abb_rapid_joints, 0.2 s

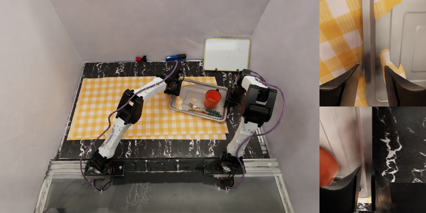R joints -17 116 80 -48 -8 3, 356 -390 30, 16 9 -98, -33 -93 -14, 16. L joints -40 146 127 -39 -5 -22, 453 -73 32, 46 -27 -85, -32 -94 12, 38. Camera -187 8 952, 51 1 -86, -1 -100 -2
T_ROB_R: MoveAbsJ [-16.7,115.9,80.3,-47.6,-8.1,3.1], vmax, fine, tool0;
T_ROB_R: g_MoveTo 16.2;
T_ROB_L: MoveAbsJ [-39.8,145.9,127.5,-39.1,-5.3,-22.2], vmax, fine, tool0;
T_ROB_L: g_MoveTo 37.7;

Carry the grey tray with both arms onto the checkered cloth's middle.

T_ROB_R: MoveAbsJ [-16.7,116.4,78.1,-44.9,-7.9,2.8], vmax, fine, tool0;
T_ROB_R: g_MoveTo 0.0;
T_ROB_L: MoveAbsJ [-39.8,146.3,124.7,-36.1,-5.3,-22.2], vmax, fine, tool0;
T_ROB_L: g_MoveTo 37.9;
